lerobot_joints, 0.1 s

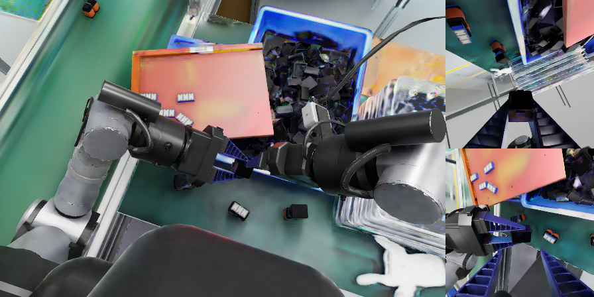R joints -76 -74 53 -124 -106 59 -30, 309 -38 272, 9 59 -80, 14 -81 -57, 61. L joints -20 21 -1 -127 73 91 -27, 312 1 220, 14 -81 -57, 93 -9 35, 33. Camera 143 -10 835, 30 10 -95, 30 -95 0
{"right_j1.pos": -76.1, "right_j2.pos": -73.9, "right_j3.pos": 52.9, "right_j4.pos": -124.4, "right_j5.pos": -106.2, "right_j6.pos": 59.4, "right_j7.pos": -30.3, "right_grip.pos": 59, "left_j1.pos": -20.1, "left_j2.pos": 21.4, "left_j3.pos": -1.1, "left_j4.pos": -126.5, "left_j5.pos": 73.3, "left_j6.pos": 91.2, "left_j7.pos": -26.9, "left_grip.pos": 32}

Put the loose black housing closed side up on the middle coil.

{"right_j1.pos": -76.1, "right_j2.pos": -73.9, "right_j3.pos": 52.9, "right_j4.pos": -124.4, "right_j5.pos": -106.2, "right_j6.pos": 59.4, "right_j7.pos": -30.3, "right_grip.pos": 60, "left_j1.pos": -19.2, "left_j2.pos": 20.4, "left_j3.pos": -0.5, "left_j4.pos": -127.5, "left_j5.pos": 72.8, "left_j6.pos": 91.2, "left_j7.pos": -51.6, "left_grip.pos": 21}
